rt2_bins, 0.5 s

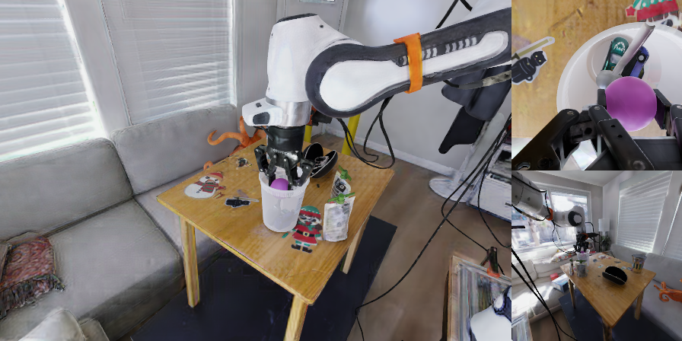R 562 161 110, -1 0 -100, -100 1 1, 46. Camera 348 604 468, 46 -71 -53, -83 -55 2

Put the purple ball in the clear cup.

0 128 128 128 128 128 128 99
